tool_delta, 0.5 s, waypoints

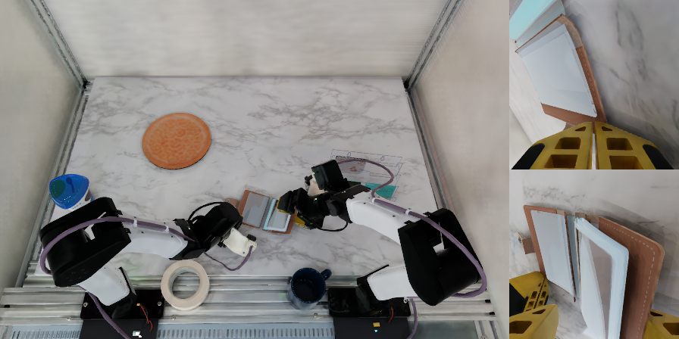R 100 902 390, -62 77 15, 73 64 -25, 50. L -40 932 387, 39 72 58, -50 69 -52, 0. Camera 944, 1 86 51, 100 -1 0

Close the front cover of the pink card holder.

R501495498502502498499 L501518502492502503500
